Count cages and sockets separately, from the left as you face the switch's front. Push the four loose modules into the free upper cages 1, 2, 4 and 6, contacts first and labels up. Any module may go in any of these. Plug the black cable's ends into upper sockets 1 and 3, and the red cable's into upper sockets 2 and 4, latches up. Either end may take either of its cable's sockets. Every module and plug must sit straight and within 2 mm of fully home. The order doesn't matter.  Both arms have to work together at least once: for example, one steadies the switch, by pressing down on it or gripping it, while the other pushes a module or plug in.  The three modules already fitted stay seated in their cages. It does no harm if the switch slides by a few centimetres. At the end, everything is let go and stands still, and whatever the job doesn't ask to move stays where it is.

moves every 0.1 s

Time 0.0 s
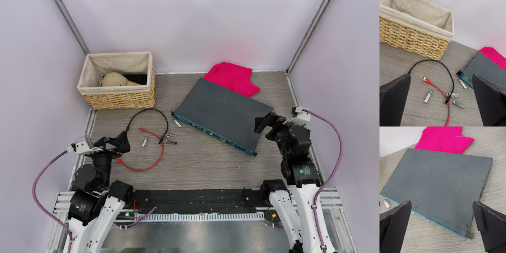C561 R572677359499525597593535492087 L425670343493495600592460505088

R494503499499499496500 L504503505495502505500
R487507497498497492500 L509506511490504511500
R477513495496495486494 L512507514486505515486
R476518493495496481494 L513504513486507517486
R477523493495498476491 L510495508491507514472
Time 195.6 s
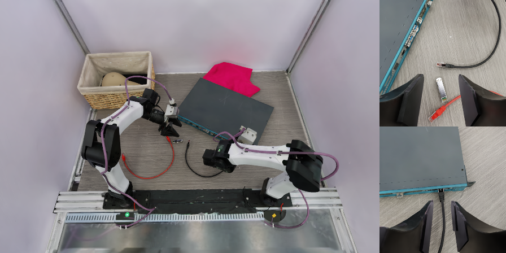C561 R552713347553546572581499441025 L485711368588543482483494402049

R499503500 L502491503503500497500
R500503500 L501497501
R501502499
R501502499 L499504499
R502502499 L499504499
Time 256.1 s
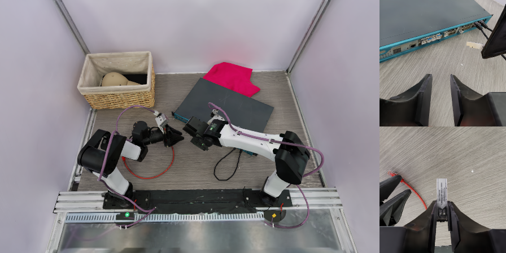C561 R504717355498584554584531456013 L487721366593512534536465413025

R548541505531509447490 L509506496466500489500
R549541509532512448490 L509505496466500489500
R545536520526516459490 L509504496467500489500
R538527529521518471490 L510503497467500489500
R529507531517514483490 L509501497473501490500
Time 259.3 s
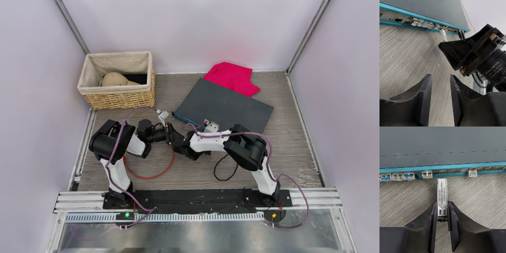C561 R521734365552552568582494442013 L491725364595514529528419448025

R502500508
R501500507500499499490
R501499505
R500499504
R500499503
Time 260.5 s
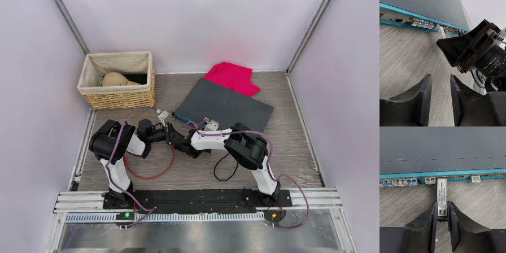C561 R522734367552552568582493443013 L491725365595514529528419448025

hold
hold
R500498501502501501490
R501497503503502501490
R501497503503502501490
R502497503503502501490
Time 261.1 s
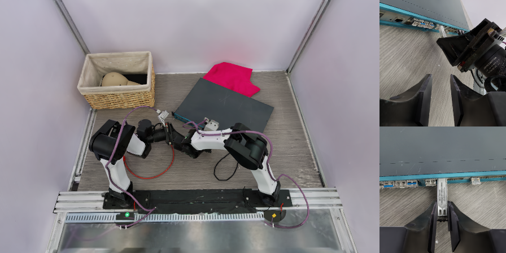C561 R522734367552550569582494443013 L491725365595514529528419448025

R501498503
R501499503
R501500503
R500500504500502502490
R500501504
R499501504
R499501505501501502490
R498501506
R499501507
R500501507
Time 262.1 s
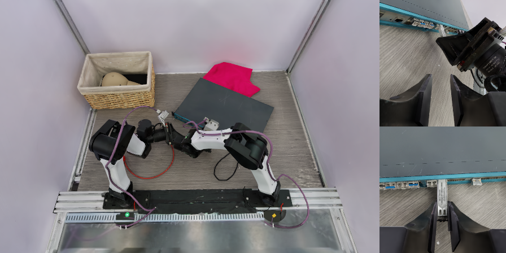C561 R522734368552550569582494443013 L491725365595514529528419448025

R502500506
R503499504501502501490
R503499502
R503499499500502500490
R502499500
R501499501
R502499501
hold
R502499501
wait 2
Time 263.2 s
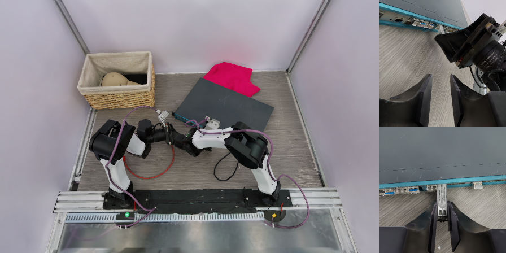C561 R523734369552550569581495442013 L491725365595514529528419448025

hold
hold
hold
hold
hold
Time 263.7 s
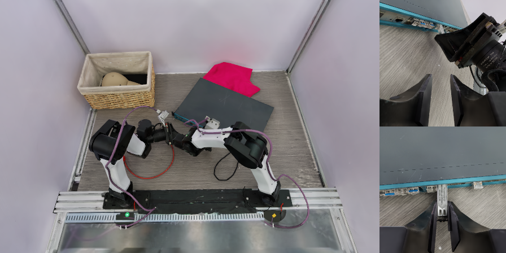C561 R523734369553550568581495441013 L491725365595514529528419448025

hold
R501499500498497501490
R501499499496495502490
R501499500496493503490
R502498500496493504490
R502499501497494503490
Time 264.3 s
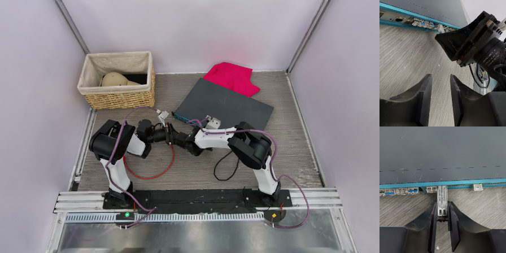C561 R523734369549553569583495445013 L491725364595514529528419448025

R502501501497495502490
R502500502498496501490
R503500503499497501490
R503499504499497502490
R503499505
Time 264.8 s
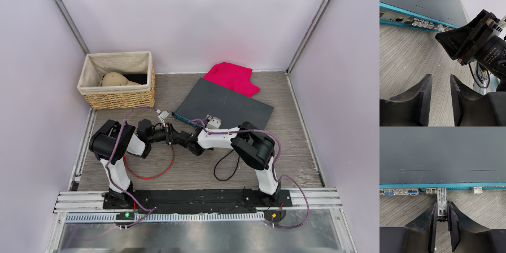C561 R524734370547554570585494447013 L491725364595514529528419448025

R503499505
R503499505
R502499504
R502499504
R502499504
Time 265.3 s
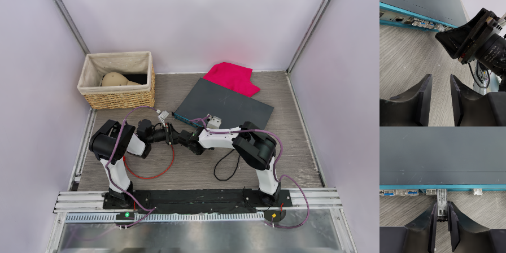C561 R524734370546555570585494448013 L491725364595514529528419449025

R502499504
R502499503
R501499503
R501499503
R501499502
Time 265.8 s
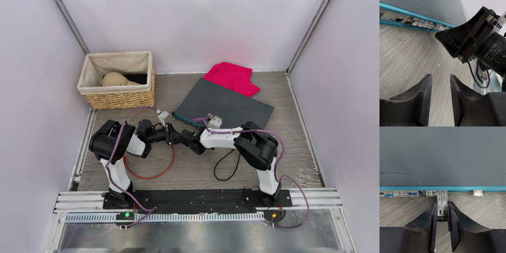C561 R524734370545555570586495449013 L491725364595514529528419449025

R501499502
R501499502
R501499502
hold
hold
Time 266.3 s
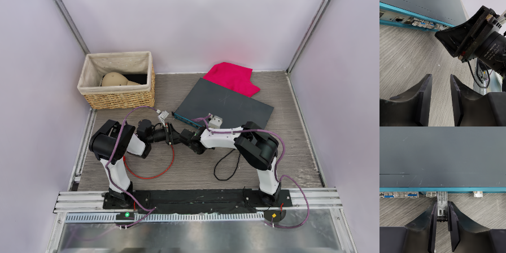C561 R524734371545555570586495449013 L491725364595514529528419449025

hold
R500499500500500500514 L496498522496492503496
R499500500500500500512 L493495544492484506500
R499500500500500500523 L490491565489477508489
R494499497501499500513 L489483579490473509492
R490499492502499501511 L485482582489470510489
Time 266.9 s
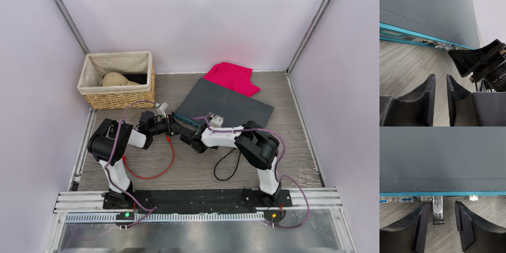C561 R526734371547556569585492448036 L490724380587525543542417463013

R486498487503499502500 L482486579487469510494
R481498481507499502500 L481491574486469510487
R479498477510498501500 L480495572486470510492
R475498472513497500500 L482509552489477508500
R477500471514498500500 L485525532491484506500
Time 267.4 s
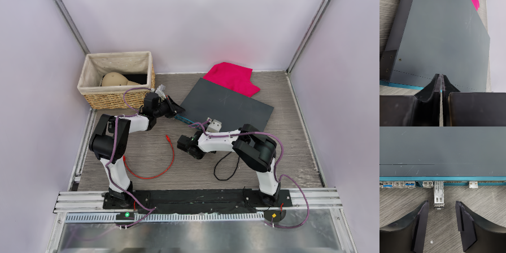C561 R523733366546550573586497449038 L487722404567540562558419489000

R483502478510499500500 L487528514494490504500
R486500486507500501500 L491518510497494502500
R488498492505500502483 L493506509501496500500
R488498494503499502483 L495501508502497500500
R489500494502499501467 L495503508502498500500
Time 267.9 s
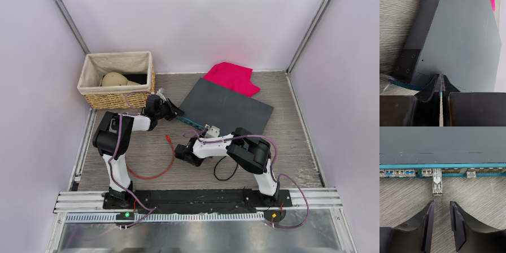C561 R522733363547545576585500448017 L486728405563545563560420496000

R490502494501499501479 L495505507502498500500
R490502495501499501488 L495505507
R491502496 L494505506
R495501499 L494505505
R498500502 L494505504
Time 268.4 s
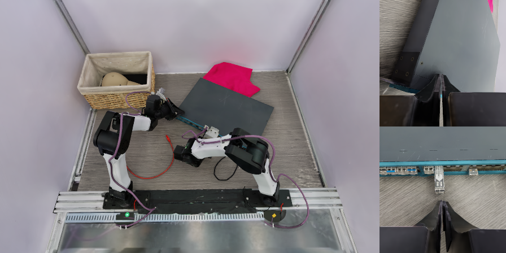C561 R520733362547544577585501448000 L486728405564544563560420495000

R498500501 L494505504
R497500500 L493505504
R496500500 L494505504
R496500500 L494505503
R496500500 L495505502
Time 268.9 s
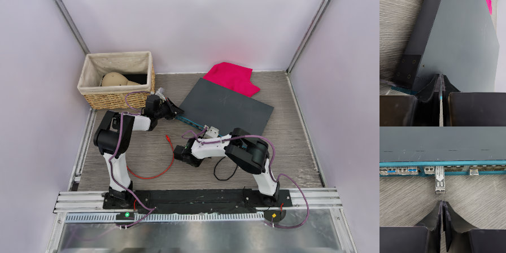C561 R520733363546544577585501448000 L486728406564543564559420495000

R497500499 L496505500
R497500499 L497505500
L498505499
L498505499
L498504499
L498504499
L498504499
L498504499
L498504499
L498504499
L498504499
L498504499
R501499502 L498504499
R501499503501501500500 L498504499
R502499505 L498504499
R502499506 L498504499
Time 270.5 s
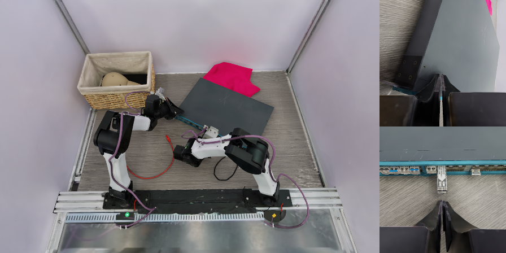C561 R520733363546544577586501449000 L485728407563542565559420495000

R503499509501501500500 L498504499
R505499511501502500500 L498504499
R507499512 L498504499
R507499512501503500500 L498504499
R506499512 L498504499
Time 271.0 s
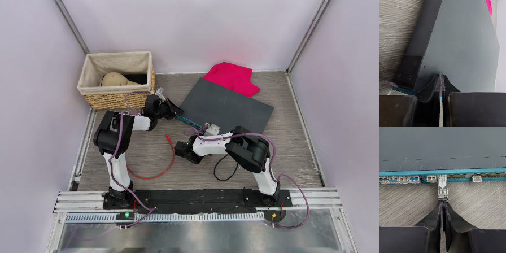C561 R521733366548544576584501446000 L485728407563542565559420495000

R507499511 L498504499
R506499512501502499500 L498504499
R506498512 L498504499
R506498510501502499500 L498504499
R505499509 L498504499
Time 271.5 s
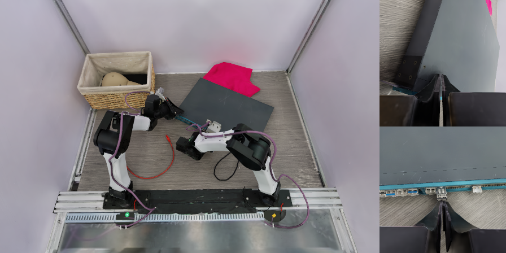C561 R524733370550544575583501444000 L485728407563542565559420495000

R504499508 L498504499
R503499508501501500500 L498504499
R503499508 L498504499
R503499507 L498504499
R503499507 L498504499
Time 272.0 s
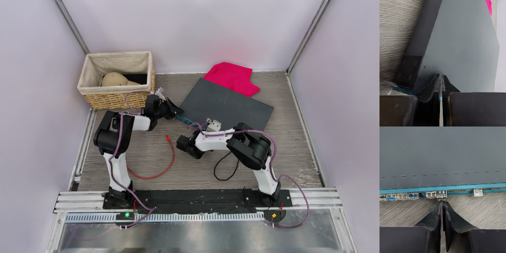C561 R524733371550544575583500445000 L485728407563542565559420495000

R503499506 L498504499
R503499506502502501500 L498504499
R503499506502502501500 L498504499
R504499506502502501500 L498504499
R503499506502502501500 L498504499
R503498505 L498504499
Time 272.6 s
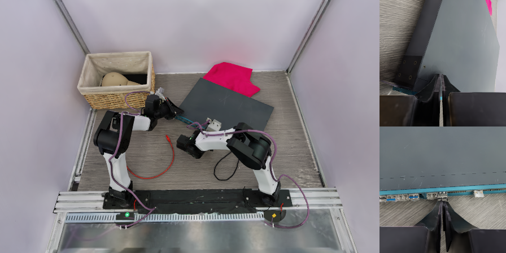C561 R524733371550544575583500444000 L485728407563542565559420495000

R503498504 L498504499
R502498503 L498504499
L499504499
L498504499
L498504499
L498504499
L498504499
L498504499
L498504499
L498504499
R498497496501499500500 L498497499
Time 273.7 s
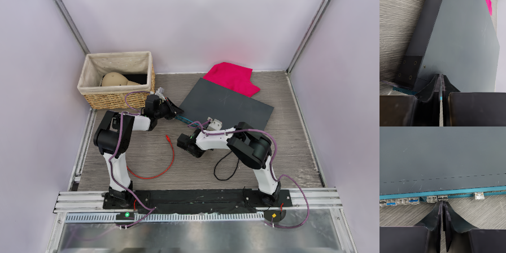C561 R525733372551544574582501443000 L485728407563542565559420495000

R496495491500497499500 L498489499
R491490482499495499500 L497475498
R486484474499492499500 L496461497498499502500
R484468468498491500500 L488447489495500504500
R480455464497491502500 L483433484494502504500
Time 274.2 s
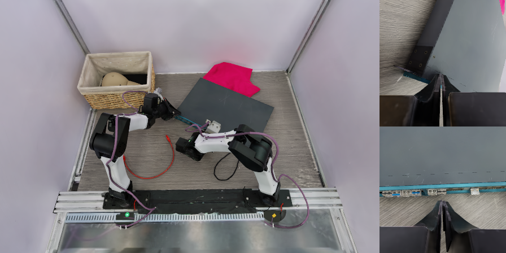C561 R522728368548540578585502447000 L480728403557554561566425505000

R481447466501485505514 L475421478492504505514
R482446469504478506507 L470415474492506506506
R486455471507471506507 L466422465489507507508
R484464475509466506500 L464434455485509508500
R476470480511463506500 L462448447481509509519
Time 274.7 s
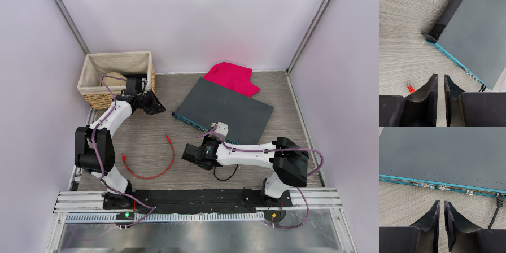C561 R521708359523533592595515471006 L462709395545574550578440518010

R468471483512461507500 L461456443480510509516
R460467484514459508506 L460466442480509509520
R457463483515456509506 L458473442480509510510
R454459480516452510508 L458486445481508511508
R451454478517449511500 L457495450482507512500
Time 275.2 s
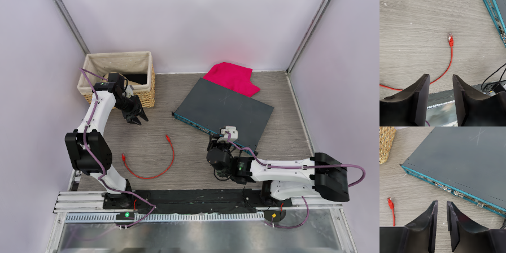C561 R519699355487518598597524508013 L441704375532593519589463528032

R450450476519448511506 L459508455483506512500
R451452474520448510500 L459517461485505512500
R454454472521448509505 L461527465486505511500
R455454467522447509500 L463535467486504511500
R455454463523446509505 L466539473488504510500
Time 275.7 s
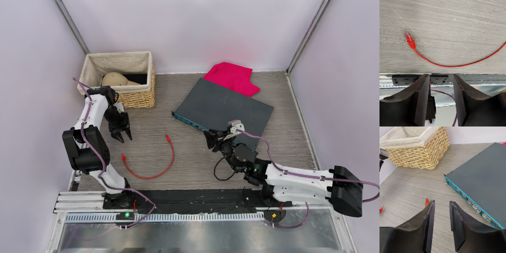C561 R513684354449497586581531549021 L422715356516598489595488529033

R456455458524444509500 L468540479491503510500
R457455454525444509506 L474540490497502508500
R459455449526443509500 L480540500501501507500
R463461448524448508500 L490533511506500504500
R468465448522453507500 L497526517509499502500
